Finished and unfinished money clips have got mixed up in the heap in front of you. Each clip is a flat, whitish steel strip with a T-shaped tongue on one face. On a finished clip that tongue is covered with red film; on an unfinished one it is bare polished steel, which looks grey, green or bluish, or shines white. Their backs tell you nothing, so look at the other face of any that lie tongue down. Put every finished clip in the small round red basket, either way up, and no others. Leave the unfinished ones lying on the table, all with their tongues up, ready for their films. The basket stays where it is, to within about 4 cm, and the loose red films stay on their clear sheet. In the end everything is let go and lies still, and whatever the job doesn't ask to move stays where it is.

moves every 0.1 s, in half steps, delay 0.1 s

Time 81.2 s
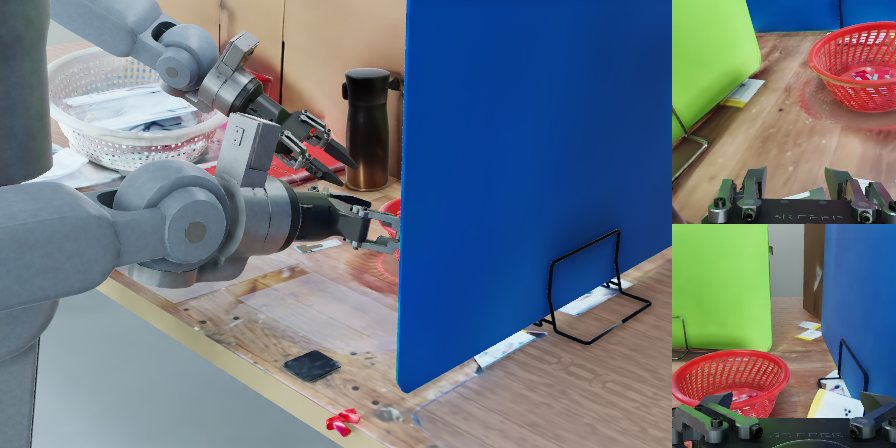C522 R521586470573527562565501424103e392561371 L506604554578556472455519413045e369517586

L466514496497524521495
L467516498498522520500
L476512500500516516500e508502499
L482510500499512513500e508506499
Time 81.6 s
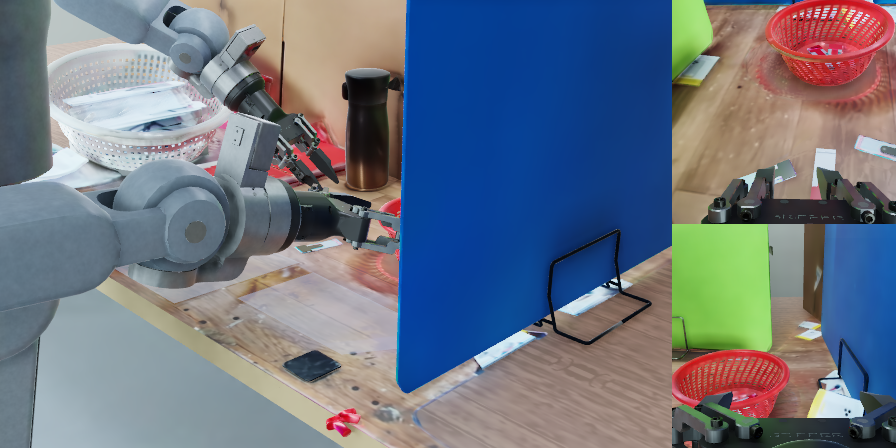C522 R521586470573527562565501424103e392561371 L499607553564566460440510421036e371514587

L484508500499510510500
L486508498498510509500
L489506501499508507500
L490506502500506506500
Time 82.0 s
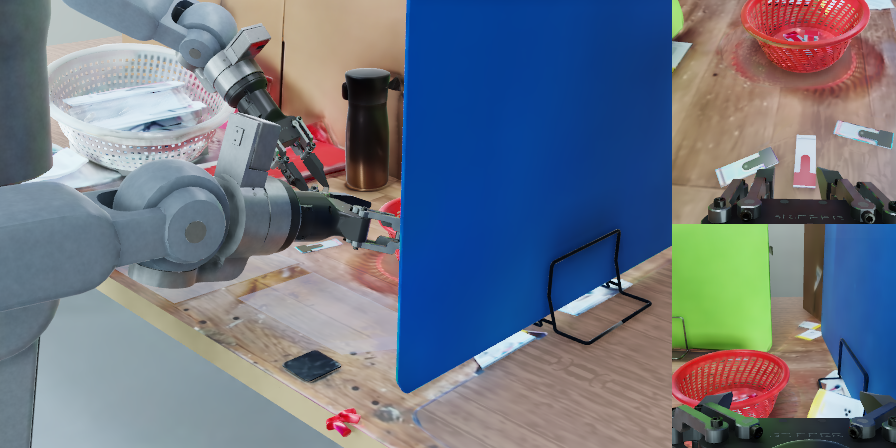C522 R521586470573527562565501424103e392561371 L495609551555569454433504426036e373515587

L494504500500504506500
L493504499500506506500
L493504499499508504500
L493506502499506504500
